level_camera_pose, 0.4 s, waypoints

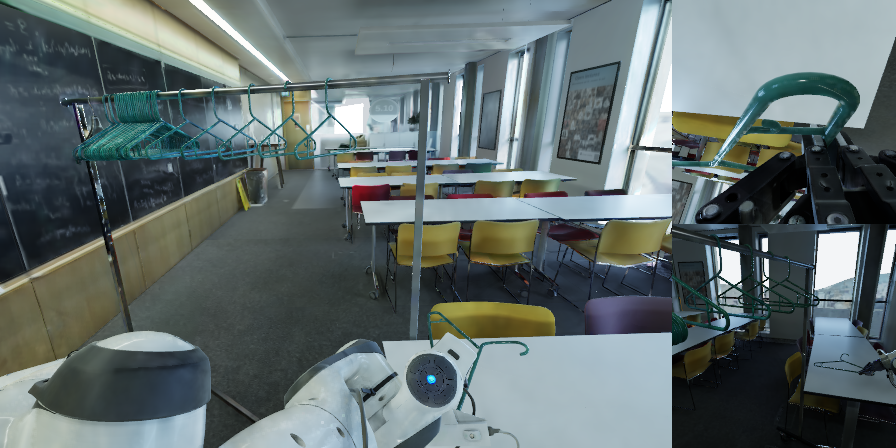R 214 568 613, 27 67 69, -96 20 18, 9. Camera 731, -1 29 96, 100 3 0
R554642403527567569404520518009

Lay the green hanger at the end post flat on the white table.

R561662397526567569406501535000
